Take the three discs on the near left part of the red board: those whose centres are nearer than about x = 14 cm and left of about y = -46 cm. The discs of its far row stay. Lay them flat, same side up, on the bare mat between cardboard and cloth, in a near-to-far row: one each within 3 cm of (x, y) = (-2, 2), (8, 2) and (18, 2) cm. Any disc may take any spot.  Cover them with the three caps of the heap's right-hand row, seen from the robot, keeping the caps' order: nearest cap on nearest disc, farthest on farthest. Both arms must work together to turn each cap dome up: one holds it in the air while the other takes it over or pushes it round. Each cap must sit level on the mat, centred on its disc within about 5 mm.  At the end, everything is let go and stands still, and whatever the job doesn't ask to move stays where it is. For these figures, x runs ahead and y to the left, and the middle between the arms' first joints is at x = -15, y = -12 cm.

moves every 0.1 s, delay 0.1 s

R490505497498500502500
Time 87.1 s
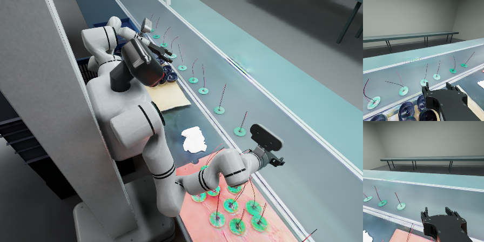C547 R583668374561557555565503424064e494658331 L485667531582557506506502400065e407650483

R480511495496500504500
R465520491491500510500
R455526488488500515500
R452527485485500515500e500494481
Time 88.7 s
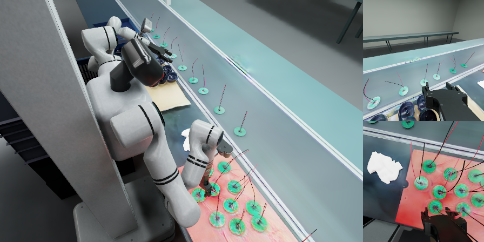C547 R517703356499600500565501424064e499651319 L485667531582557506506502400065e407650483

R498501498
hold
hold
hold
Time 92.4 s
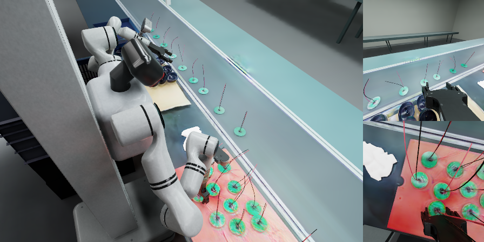C547 R516713354499600499565500424061e497644308 L485667531582557506506502400065e407650483

R500500500500500500491
R500500500500500500494
R500500500500499500494
R500500500500499500494
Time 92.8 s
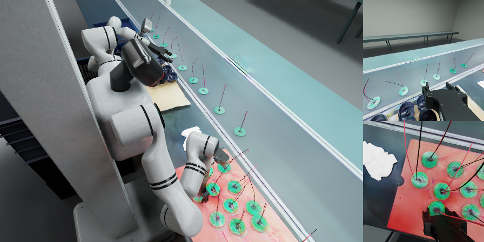C547 R516713354499600499565500424056e498644308 L485667531582557506506502400065e407650483

R500501500500500500504
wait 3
R499488501
R499476502
R500475524501499500500
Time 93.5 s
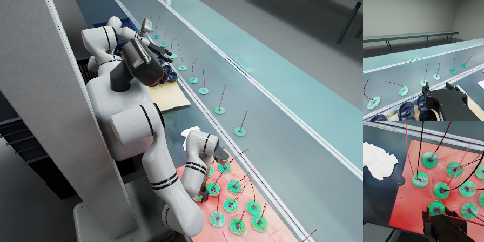C547 R516710354499600499565500424056e500644310 L485667531582557506506502400065e407650483

R499479544502499500500
R498488561504498499500e541502549
R497497563503498498500e536499550
R499499563503497498500
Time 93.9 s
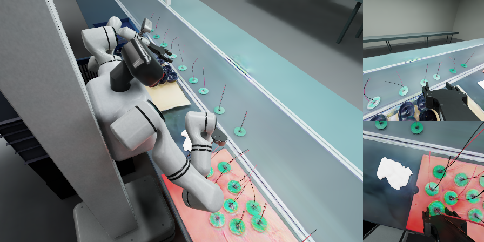C547 R515704372500600501564501423055e513645325 L485667531582557506506502400065e407650483

R497499564504498499500
R496500564503499499500
R495500564503499499500e514489552
R495500564503499499500e512484549
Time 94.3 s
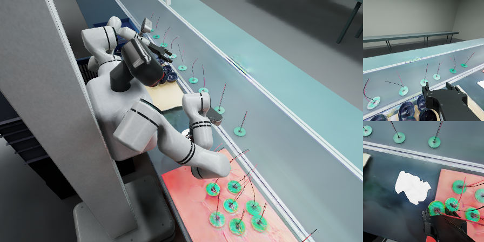C547 R514704398502600505564503424055e519645347 L485667531582557506506502400065e407650483

R497499562503498499500
R495499562503498499500
R495499563503499499500
R495499563503499499500
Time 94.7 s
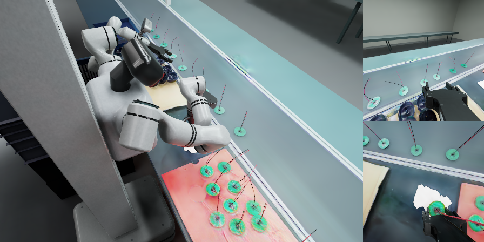C547 R513704423503600509565505424055e520639368 L485667531582557506506502400065e407650483

R494499563503499499500e492473547
R494500562503499499500e489469546
R495500562503499499500
R494505549
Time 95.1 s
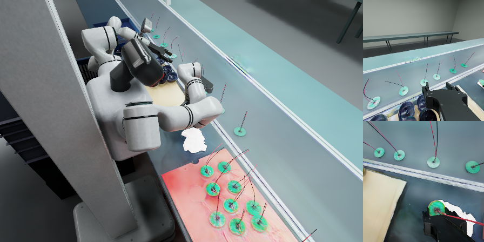C547 R512705449504599512565507424056e515629386 L485667531582557506506502400065e407650483

R493511537
R495514520
R495514510
R498512503
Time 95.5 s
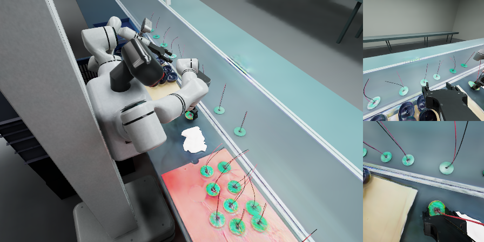C547 R510709462504599513566507425056e506622398 L485667531582557506506502400065e407650483

R499508502
R499506500
R499504500
R499502501501500500514
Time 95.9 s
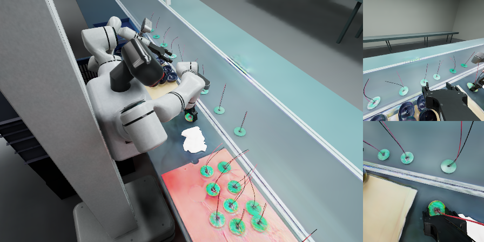C547 R510713462504599513566507425056e505621399 L485667531582557506506502400065e407650483

R499500501501500500509
R500500500500500500507
hold
hold
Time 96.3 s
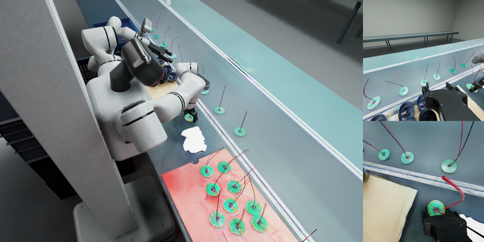C547 R510713462505599514566508425063e505621399 L485667531582557506506502400065e407650483

hold
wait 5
R500488499
R501476498
R509476478499501500500
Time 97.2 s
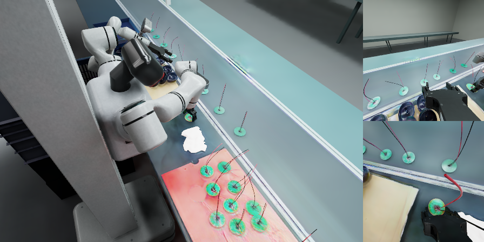C547 R509710462504599514566508425063e508621397 L485667531582557506506502400065e407650483

R513481458498501500500
R520492444497501500500
R520499441497501500500e537504454
R518503439496501500500e531503453
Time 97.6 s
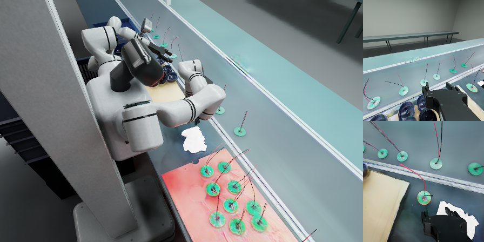C547 R512704445503599512566507425063e521622385 L485667531582557506506502400065e407650483

R517502440496501501500
R517502440497501501500
R516503439497501501500
R516503438496502500500
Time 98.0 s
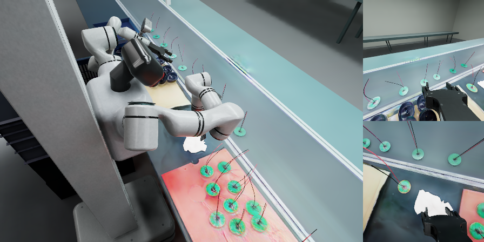C547 R518704421502600507566505425063e531623365 L485667531582557506506502400065e407650483

R516503439496502500500
R515503440496501501500e500505447
R514503440496501501500e496504447
R511502452497502500500
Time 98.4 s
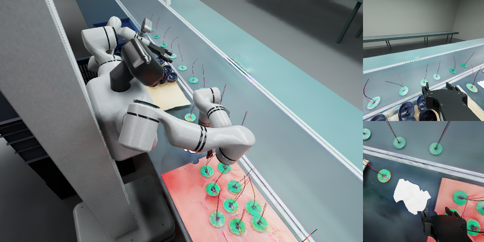C547 R523705397500600503567502425063e534624345 L485667531582557506506502400065e407650483

R510501462
R507501474
R505501480
R502500491
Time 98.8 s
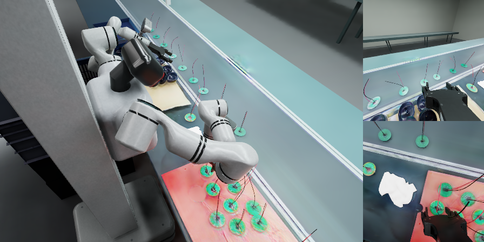C547 R526705384501600501566500425063e532623332 L485667531582557506506502400065e407650483

R501501496
hold
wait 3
R500506498499500501500
R500511497
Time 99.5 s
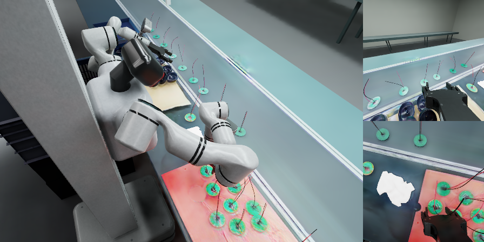C547 R527706382500600500566500424063e532623329 L485667531582557506506502400065e407650483

R499511498499501500500
R499510499
R499508500
R500507499
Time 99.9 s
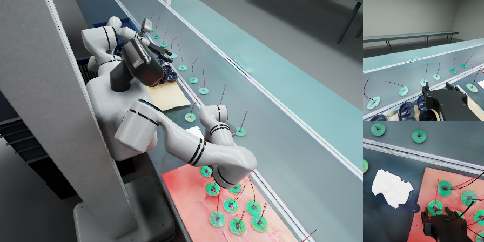C547 R527710381500600500565499424063e531625330 L485667531582557506506502400065e407650483

R500507499
R499507499
R499507500
R500505500
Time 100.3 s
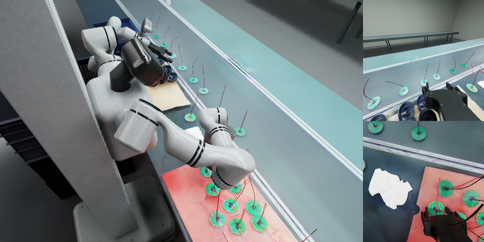C547 R527712381500600500565499424063e530626329 L485667531582557506506502400065e407650483

R500502500500501501486
R499501499500501501486
R499501500500501500491
R500501500500500500494
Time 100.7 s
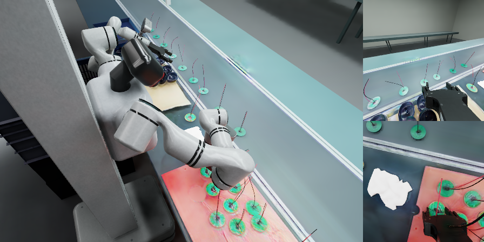C547 R527713381500600500565500424056e530626329 L485667531582557506506502400065e407650483

R500500500500500500494
R500500500500500500494
R500500500500500500504
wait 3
R499489501
R499477502
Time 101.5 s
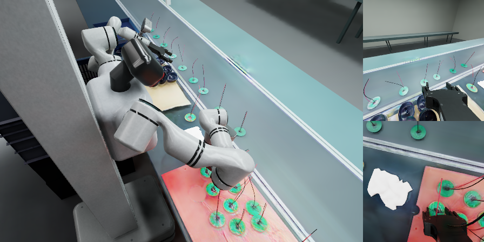C547 R526712381500600500565500424055e531626330 L485667531582557506506502400065e407650483

R492474521
R482478537
R473488552
R472497555
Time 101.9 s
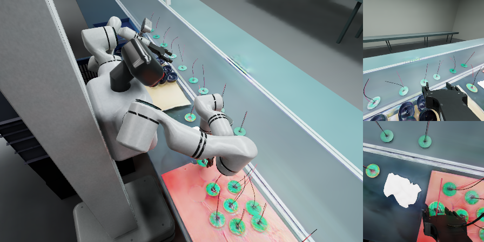C547 R523704388500600499563499423055e533624338 L485667531582557506506502400065e407650483

R471501555501498501500e490514559
R471501555e484513557
R470500555
R469500555
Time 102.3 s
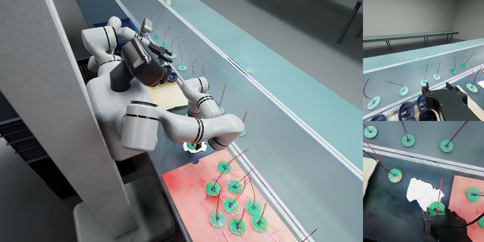C547 R511704413499600500564500423055e529628364 L485667531582557506506502400065e407650483

R469500555
R469500555501499501500
R469500554
R470501553
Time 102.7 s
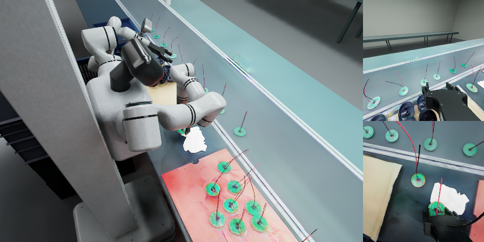C547 R499704436499600501564501423055e518626386 L485667531582557506506502400065e407650483

R474508541
R479515530501499500500e471486526
R488517516e484487515
R495514508
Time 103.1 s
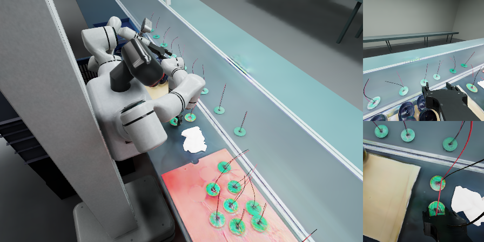C547 R490709451498600501564502423055e505621399 L485667531582557506506502400065e407650483

R498511502
R498508501
R499505500
R499503500
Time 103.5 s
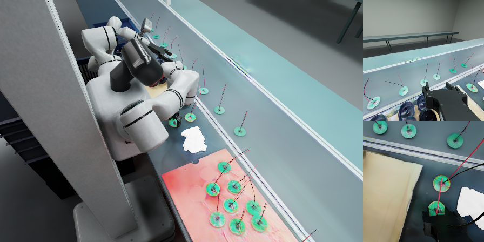C547 R490713452499600502564502423055e503618401 L485667531582557506506502400065e407650483

R499502500500499500514
R499500500500499500510
R499500500500500500507
hold
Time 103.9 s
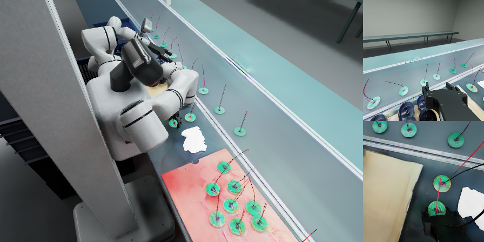C547 R490714452499600502565502424063e503618401 L485667531582557506506502400065e407650483

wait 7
R500487498 L496503498500499502500
R501474497 L493506497499498504500
R514473479 L489510495497497508500
R523478460 L486511494497496511500
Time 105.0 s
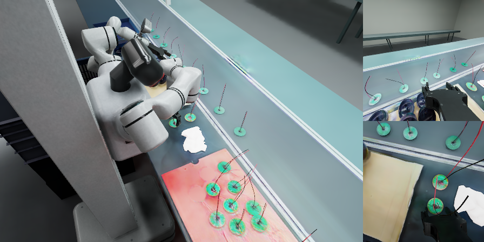C547 R489708450498600502565503424063e508616399 L483669530579560507509501400065e406650483

R532490447 L483513494498495513500
R533498445e543497453 L482514493497494514500
R532501443499501499500e537499450 L482514493496494515500
R531500444 L481514493497495515500
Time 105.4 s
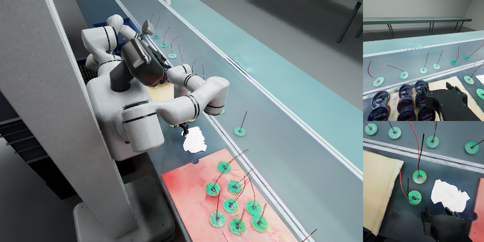C547 R499704428498600501566502425063e526614382 L476674527566575509517497402065e404648484

R530501443 L482513493497495515500
R531502442 L483513493497494515500
R531502443 L483512494497495515500
R530501442499502499500e507500435 L483512493497495515500e495484515
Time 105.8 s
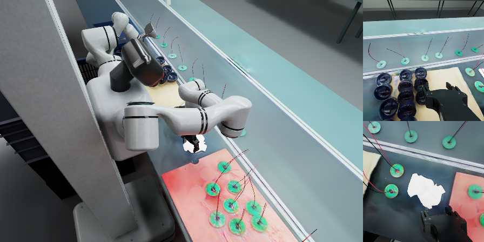C547 R509704408499600501566502425063e536613362 L469679524549586510526496404065e404646488

R530501441e500499433 L483512494497494515500e493482516
R529502440 L481512495497495515500
R529501441499503499500 L482511495497495515500
R529501442499503499500 L484510494497495514500
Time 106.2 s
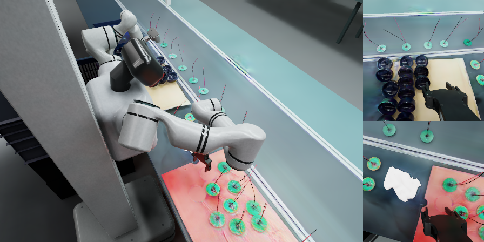C547 R521705381499600500566501425063e536611333 L461686520526596507537497407065e404640494

R524501452 L488509495498496511500e498484513
R519500460499503500500e482491463 L490507496498497508500e493481512
R514500473e486496475 L490504499499498505500
R509501478 L492504499500499503500
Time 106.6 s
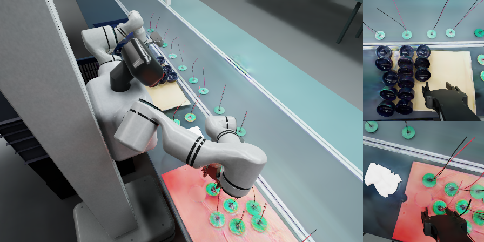C547 R530705364499600500566500425063e531605315 L456689517511599504542499409065e405635499

R505500490 L495503499e493493502
R503500496 L498502499e494493503
hold
hold
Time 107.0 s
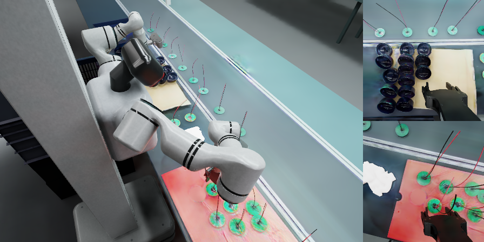C547 R531705360499600499565500424063e529604312 L454690517509599505543500410065e403633499

hold
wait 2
R501506500 L502508503502500496461
R500511500 L503514506504499493461
R497511500 L501515505503498493474
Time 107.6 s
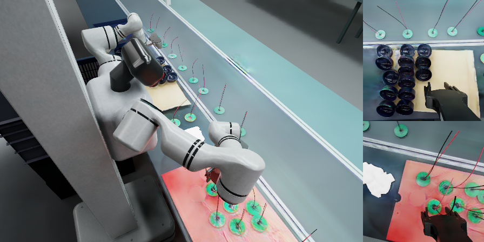C547 R532707360500600499564500424063e528605312 L455692518513599507542501409043e401634497

R498509501 L501512505503499494493
R499508501 L501510504503499495500
R499507500 L501508503502500496500
R499505500 L501507502501500497500
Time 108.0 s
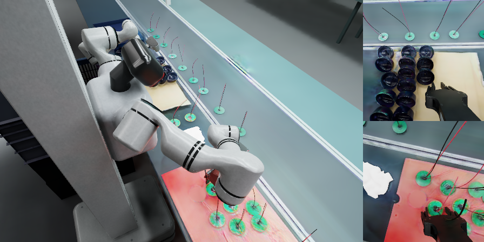C547 R532710360499600499564500424063e528607313 L456697520520597511543502410027e396638491

R499505500 L501506502501499497500
R499505500 L500506502501499497500
R498505499 L500506502501500498500
R498505499 L501505502501500498500
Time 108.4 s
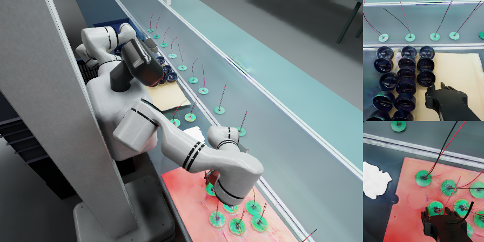C547 R532712361499600499564500423063e528609313 L456699521525596513544501410027e393640487

R499504500 L501504501
R499502500500500500486 L499502500
R499501500500499500486
R499500500500499500491
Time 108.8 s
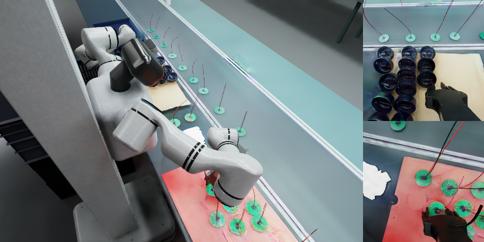C547 R532713360500600499564500423057e528610313 L456700522526595514544501410027e393641485

R499500500500500500494
R498500500500500500494
R499500499500499500494
R499500499500499500504
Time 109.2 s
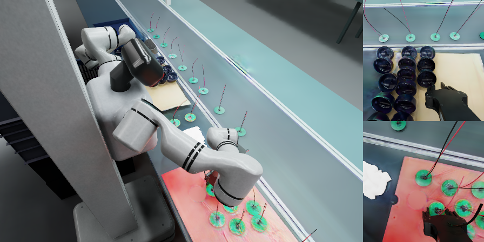C547 R531713361500600500565500424055e528610313 L456700522526595514544501410027e392641485

hold
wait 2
R500488501 L503504501503500494500
R499476502 L506507503505500488500
R490474521 L504510502505499485500
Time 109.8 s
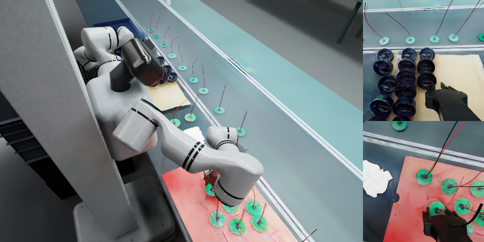C547 R531710360499600499565500424055e529609314 L458701522532593517542502409027e391642480

R479478536 L505510502506499484500
R471488550 L505512502503498490500
R469497552 L506513502500498495500
R466500554501497501500e510531558 L507510502
